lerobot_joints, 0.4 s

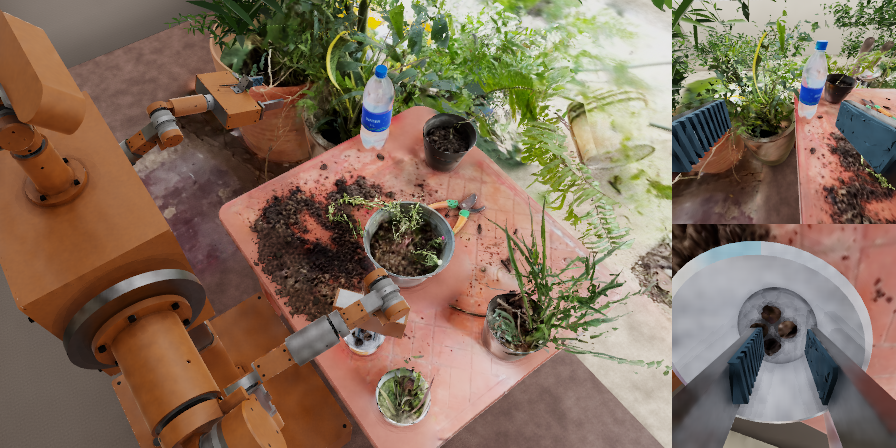R joints 109 -110 -82 -87 -22 103 -46, 364 -188 43, -1 0 -100, 64 -77 0, 33. L joints -70 -88 105 -138 22 50 -16, 473 399 282, 94 2 -34, 2 -100 -1, 88. Camera 67 -482 1189, 30 43 -85, 82 -57 0
{"right_j1.pos": 108.9, "right_j2.pos": -109.7, "right_j3.pos": -82.1, "right_j4.pos": -86.6, "right_j5.pos": -21.8, "right_j6.pos": 103.3, "right_j7.pos": -46.1, "right_grip.pos": 38, "left_j1.pos": -69.9, "left_j2.pos": -87.8, "left_j3.pos": 105.1, "left_j4.pos": -138.1, "left_j5.pos": 21.8, "left_j6.pos": 49.9, "left_j7.pos": -16.3, "left_grip.pos": 100}

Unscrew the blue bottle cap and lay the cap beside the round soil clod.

{"right_j1.pos": 111.8, "right_j2.pos": -110.7, "right_j3.pos": -84.0, "right_j4.pos": -94.3, "right_j5.pos": -23.5, "right_j6.pos": 113.6, "right_j7.pos": -47.5, "right_grip.pos": 37, "left_j1.pos": -69.9, "left_j2.pos": -87.8, "left_j3.pos": 105.1, "left_j4.pos": -138.1, "left_j5.pos": 21.8, "left_j6.pos": 49.9, "left_j7.pos": -16.3, "left_grip.pos": 100}
